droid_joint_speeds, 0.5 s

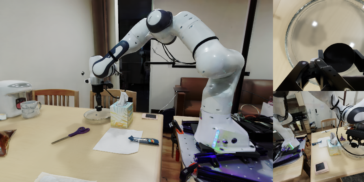R joints -42 46 25 -92 -24 133 -35, 640 -246 77, -1 0 -100, -48 88 1, 55. Camera 233 599 408, 17 -96 -23, -99 -17 1

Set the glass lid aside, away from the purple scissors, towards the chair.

[0.01, 0.04, -0.02, 0.01, -0.01, 0.03, -0.01, 0.83]
